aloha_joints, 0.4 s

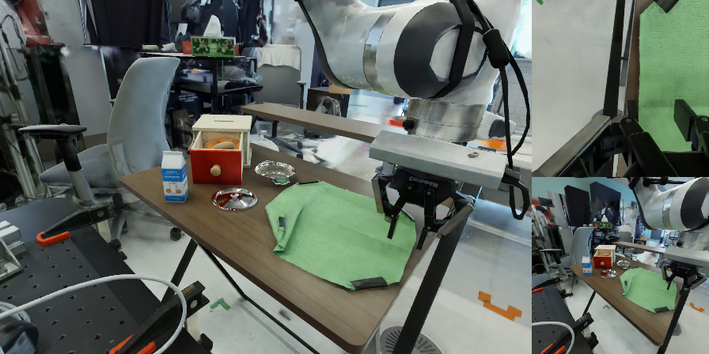R joints -15 53 -7 -83 7 136 -33, 675 -241 35, 0 1 -100, -15 99 1, 40. Camera 237 -343 302, 66 63 -41, 71 -71 4
[-0.256, 0.920, -0.115, -1.444, 0.127, 2.371, -0.568, 0.45]

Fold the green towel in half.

[-0.269, 0.937, -0.105, -1.408, 0.119, 2.354, -0.574, 0.45]
